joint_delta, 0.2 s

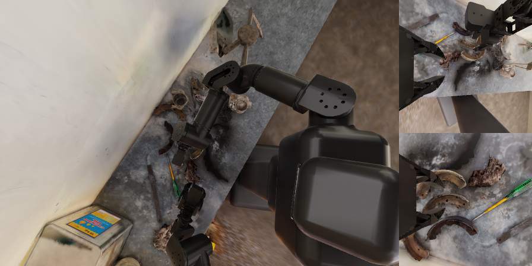R joints -63 -31 90 -96 -27 74 32, 414 -140 64, 2 0 -100, 97 -23 2, 59. L joints -67 54 -90 -118 20 34 -51, 336 76 175, -15 -45 -88, -95 31 0, 51. Camera 330 -41 1087, 2 -16 -99, -99 -12 0

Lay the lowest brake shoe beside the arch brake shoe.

R497447480451480514504501 L500500500500500500500501
